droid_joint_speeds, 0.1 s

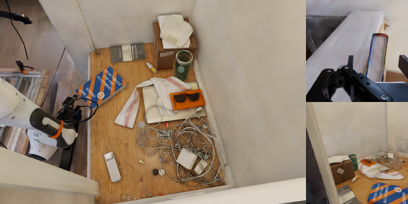R joints -26 36 -2 -146 74 110 -92, 322 71 20, 16 93 -34, 6 33 94, 74. Camera 731 -393 946, -1 45 -89, 100 2 0

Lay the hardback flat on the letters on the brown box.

[0.09, 0.00, 0.07, -0.04, 0.16, 0.04, -0.03, 0.16]
